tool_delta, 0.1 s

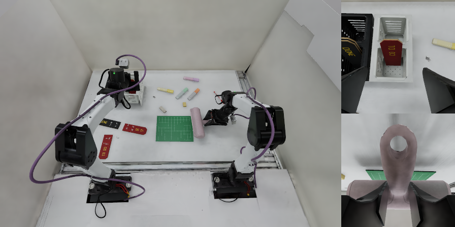R 212 796 427, -34 94 -3, 7 -1 -100, 29. L -228 642 587, 0 46 89, 100 0 0, 88. Camera 852, 0 85 52, 100 0 0

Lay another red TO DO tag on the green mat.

R500500500500500500471 L470497463524488481501
